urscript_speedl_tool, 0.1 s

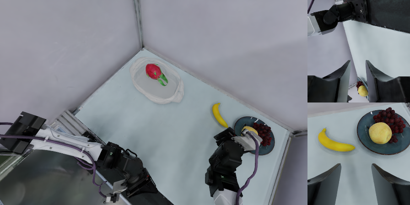R 354 586 92, 73 31 60, 64 -1 -77, 56. L -3 620 -111, 47 50 -73, -27 87 42, 28. Camera 751, 0 91 41, 100 0 0

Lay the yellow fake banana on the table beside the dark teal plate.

halt
